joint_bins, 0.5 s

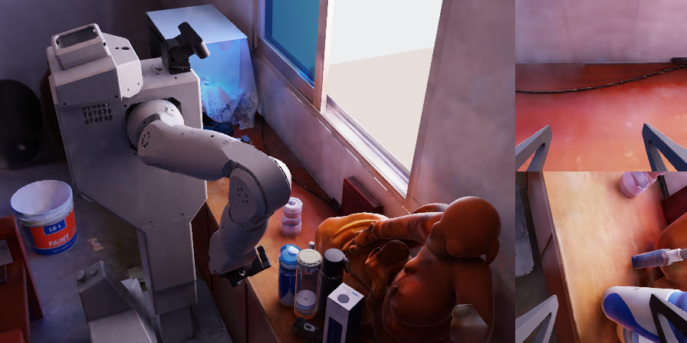R joints 32 -115 48 138 -13 3 -37, 209 -318 124, 56 46 -69, 82 -22 52, 89. L joints -32 5 2 -125 5 26 -1, 437 242 97, 92 -1 -39, -1 -100 -1, 89. Camera -228 -1433 1293, 31 77 -56, 93 -37 0

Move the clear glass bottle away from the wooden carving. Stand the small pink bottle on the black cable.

121 111 150 114 88 199 132 254 128 132 125 128 128 127 131 253
